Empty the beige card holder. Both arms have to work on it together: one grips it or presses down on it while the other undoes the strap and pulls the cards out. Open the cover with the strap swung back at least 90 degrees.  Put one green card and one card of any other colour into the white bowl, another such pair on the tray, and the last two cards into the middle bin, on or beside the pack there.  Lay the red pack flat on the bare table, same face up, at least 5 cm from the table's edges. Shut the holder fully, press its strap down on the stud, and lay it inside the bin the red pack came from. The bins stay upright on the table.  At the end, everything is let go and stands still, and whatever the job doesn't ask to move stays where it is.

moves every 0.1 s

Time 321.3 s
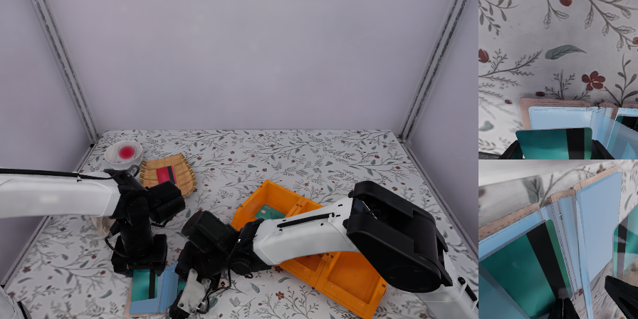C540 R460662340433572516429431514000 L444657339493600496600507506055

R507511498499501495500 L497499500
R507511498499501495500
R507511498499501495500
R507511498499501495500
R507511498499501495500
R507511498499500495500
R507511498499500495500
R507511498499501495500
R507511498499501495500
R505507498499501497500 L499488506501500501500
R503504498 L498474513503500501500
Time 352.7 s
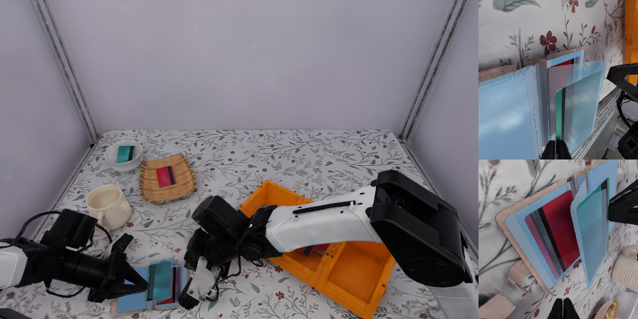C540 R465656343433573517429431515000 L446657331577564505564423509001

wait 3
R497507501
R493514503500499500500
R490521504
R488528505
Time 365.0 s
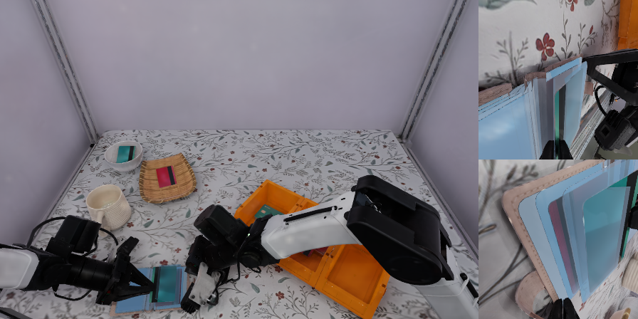C540 R464664345432571517430430513000 L448659331583556504556418509003

R500481492 L495487498503502488500
R500481492 L496487498503502489500
R499482492 L498489498503502491500
R498482495 L500491498503502494500
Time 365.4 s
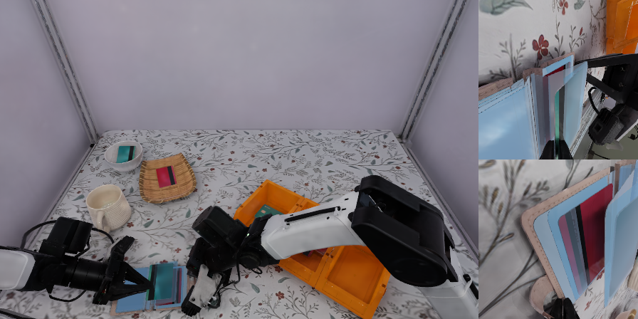C540 R466664343436575516426434516000 L447658332586551505550414508003

R494482499500500504500 L501493497502502495500
R492482504501500505500 L501494497501502496500
R492485506502500506500 L500494497501502496500
R494490505502500504500 L500496497500502497500
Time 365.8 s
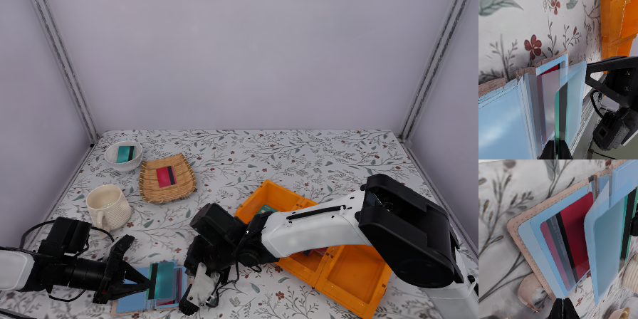C540 R465660342435574516427433516000 L447656332587548505548412506003

R496496503501500503500 L500497497
R497498502 L500499496
R497499502 L500501497
R498500501 L499501498
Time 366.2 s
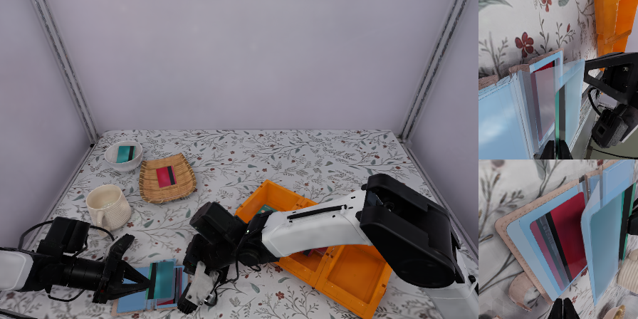C540 R464659343434573517429431515000 L447656331588546504546411505003

L499502499
R500502499 L499502499
R501503499
R502504499
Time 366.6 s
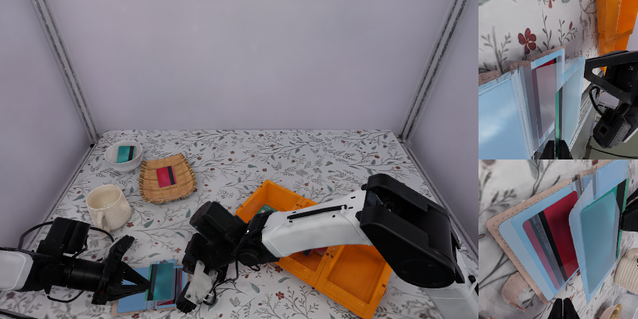C540 R464659343433572517430431515000 L447656331588547503547412506002

R502504499
R502504499
R502504499
R502504499
R502503499
R502503499
R502503499
R502503499
R502503499
R502503499
R501502500
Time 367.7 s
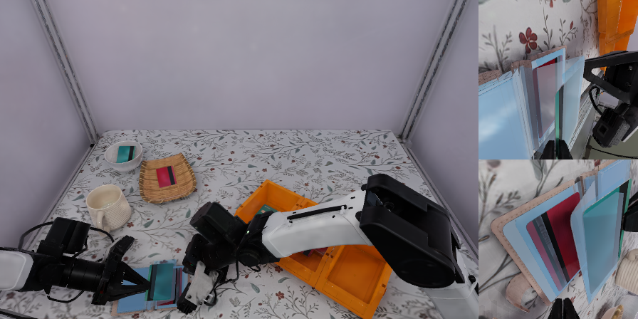C540 R464659342433572517429431515000 L447656331588547503547412506002

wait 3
R492504501
R484507501
R478510500
R475514500
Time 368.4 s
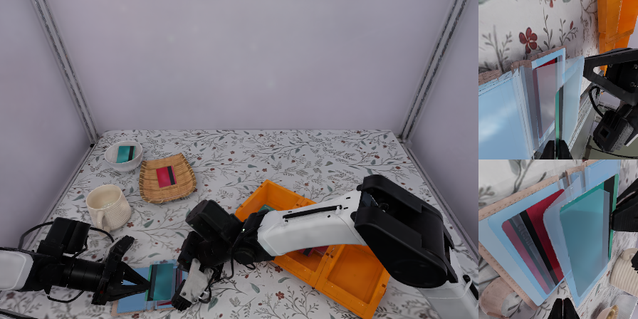C540 R460658344431571517431429514000 L447656331588547503547412506002

R485517497
R492514496499500497500
R499513497500500496500
R503515500500501495500
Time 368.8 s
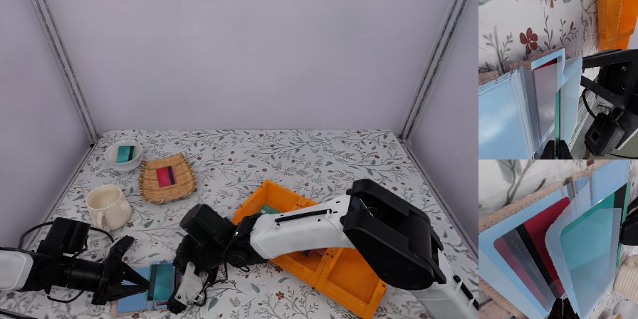C540 R458661343432572516430430515000 L447656331588547503547412506002

R506519501499501494500
R509522501499501493500
R508521501499501494500
R506521500500500494500
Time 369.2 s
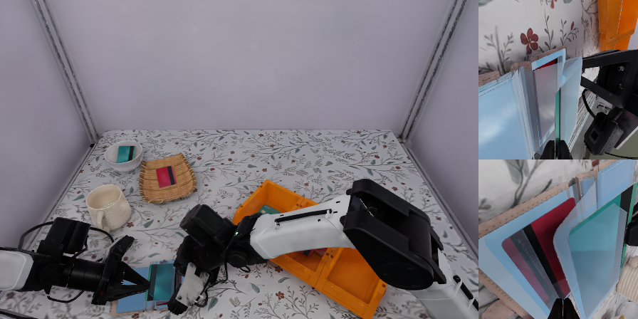C540 R459662343433573516429431515000 L447656331588547503547412506002

R506520499500500494500 L495499500
R506520499500500494500 L490499500
R505519499500500495500 L485498499
R505519500500500495500 L484497496
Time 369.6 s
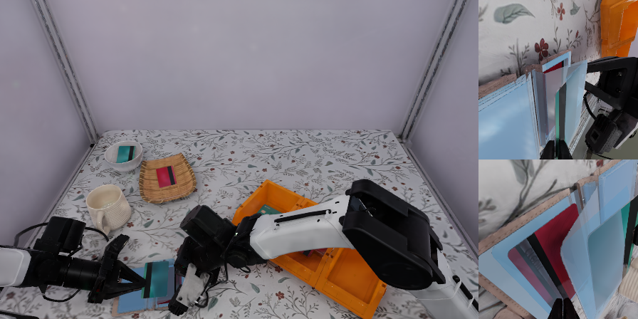C540 R459663343434573516428432515000 L444656332587549506548413508002

R504517500500500495500 L484496492500503498500
R504515500500500496500 L483496490500504497500
R504515499499500496500 L482495490501504497500
R506515499499501496500 L482493490501504496500
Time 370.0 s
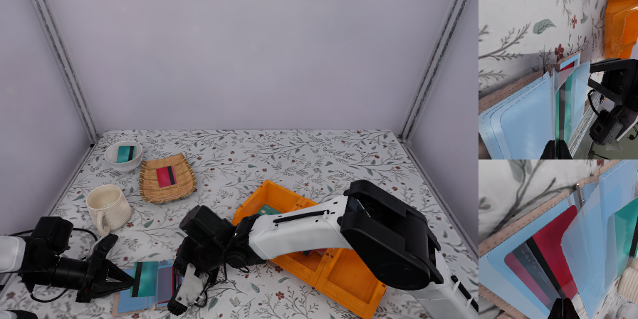C540 R459663343433573516429431514000 L437657333586550508550414508002

R507515499499501495500 L484492486500505496500
R507514498499501495500 L485490485500506495500
R502508498499501497500 L490488484500506495500
R497503498499501499500 L494486485500505496500
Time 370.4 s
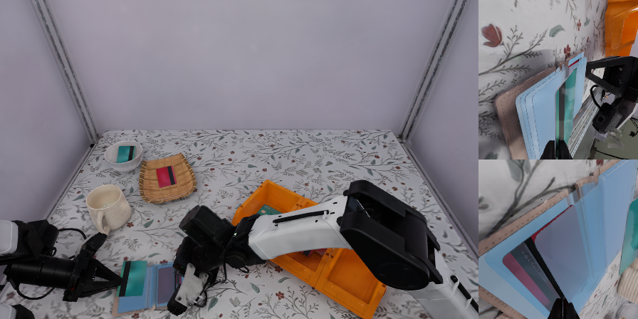C540 R458663343433572516429431514000 L431656333586550507549413506002

R496501499 L499487486499504496500
R494498498 L499488487498503497500
R493496496499501500500 L498489490498502498500
R493494496 L498489491
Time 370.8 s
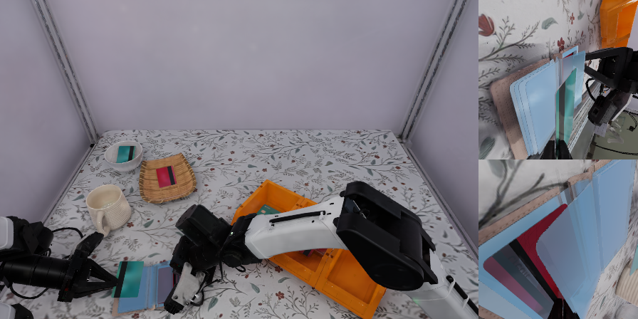C540 R457663344433572517429431514000 L430654332587549506548413505002

R493493495 L498491492
R492492495 L500493492
R490490495 L500494492
R489488495 L501495492
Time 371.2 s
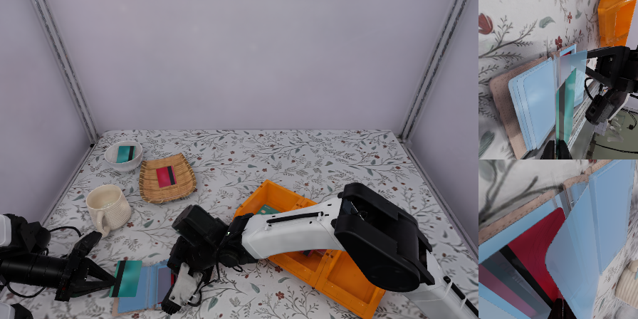C540 R455663344434573517428432514000 L429653331587549505548413504002

R489488495 L501496493
R491488495 L501496494
R493488496 L501496494
R494488496499501503500 L501496495
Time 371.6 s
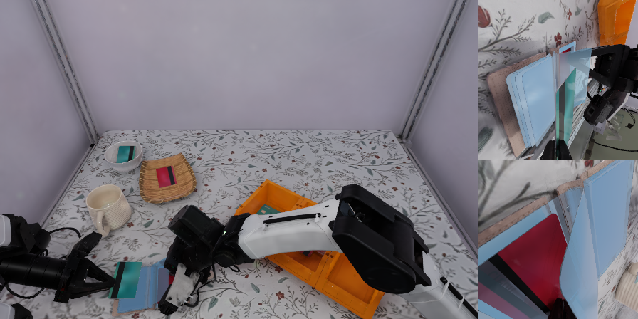C540 R454663343435574516427433514000 L429652330588548504548412505002

R494488496499501503500 L501497496
R494488497500501503500 L501498498
R495488498500500503500
R496489500501500503500
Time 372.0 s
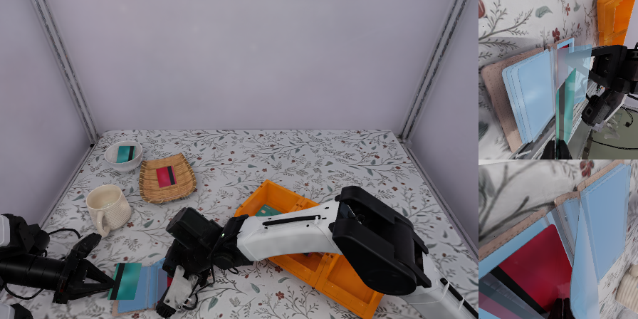C540 R454663342435574516427433515000 L429652329588548503548412506002

R496489503501500503500
R497489504501500503500
R497489504501500503500
R498491503
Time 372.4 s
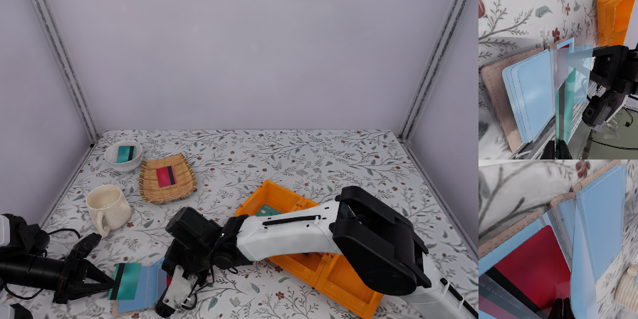C540 R453662342435574516428433515000 L429652329588548503548412506002

R498492502
R497492501
R497492501
R497492501
R497492500
R498493500
R498493500
R499494500
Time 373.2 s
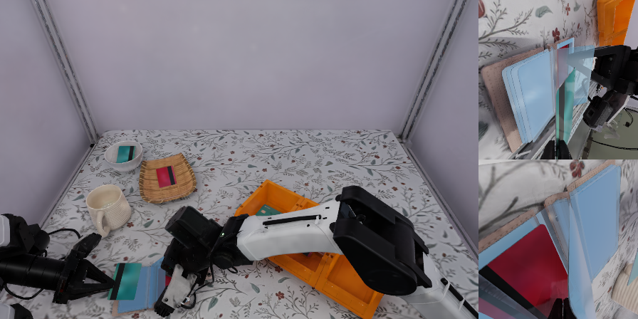C540 R453661342434573517429432515000 L429652329588548503548412506002

R499496500
hold
hold
R501502499
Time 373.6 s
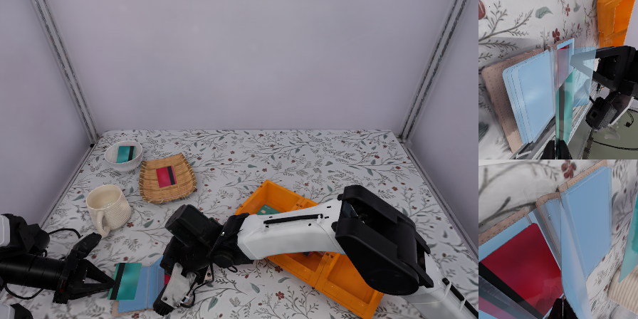C540 R452660342433572517429431515000 L429652330588548504548412506002

R501502499
hold
R501502500 L499485504500497500500
L498471508499494501500
R501502500 L498469508499494501500
L502468514496490501500
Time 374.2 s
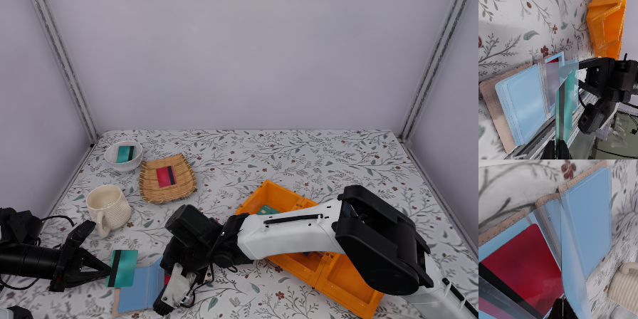C540 R452660342433572516429431515000 L428645334586550511550414502002

L507472517490487499500
L508479514490489499500
R498497500 L510485526493487500500
R496493500500498500500 L510492536493484500500
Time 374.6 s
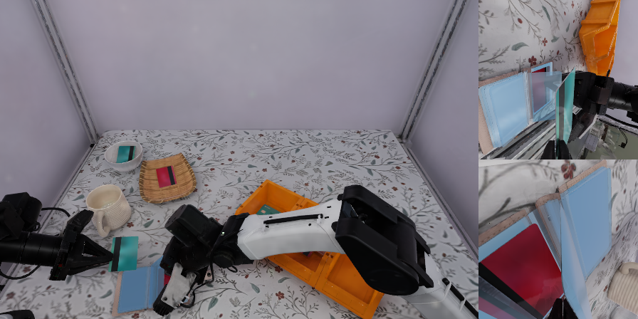C540 R452659342433572517429431515000 L431638338584551516550414513002

R494489500500497499500 L511495543494482502500
R494489500500497499500 L511496550495481504500
R495492499499497497500 L510497555497478505500
R497499498499498496500 L509496559498477505500
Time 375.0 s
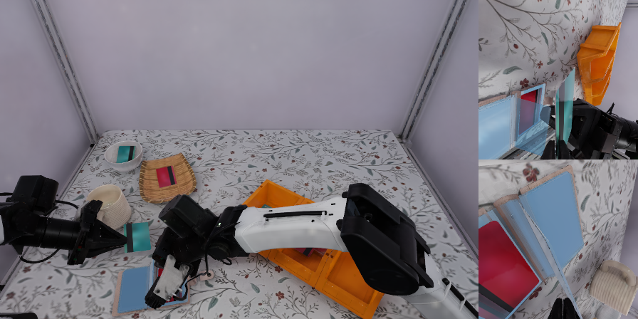C540 R448652343430569516432428512000 L435638348580555523550417526002

R496504497498498495500 L508494562500476505500
R495510496498499494500 L508492565501476506500
R494515495498499493500 L507491565502476506500
R493524495498500493500 L506491565502476506500
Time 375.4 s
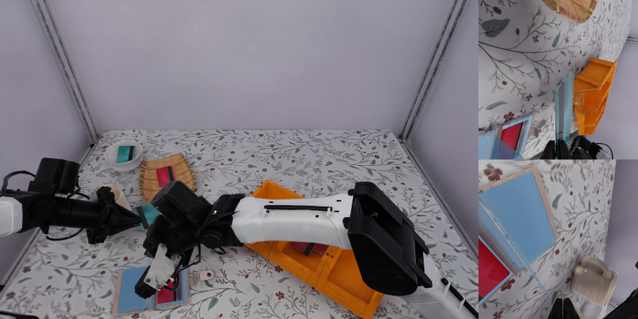C540 R445643344427566516435425511000 L440638363572561534548421538002

R494534494497500491500 L504493564503475506500
R494539492497500491500 L503494562503476506500
R493539492497500492500 L502495561503476506500
R492537493498501493500 L500496562503476506500
